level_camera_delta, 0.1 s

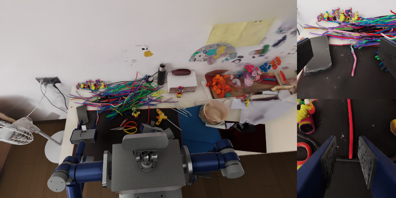R -27 1245 503, -22 77 60, 93 36 -12, 26. L -446 1159 497, -7 36 93, 100 0 7, 86. Camera 1285, -2 86 50, 100 2 0

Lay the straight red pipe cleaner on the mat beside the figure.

R504481501500500500499 L500500500500500500500
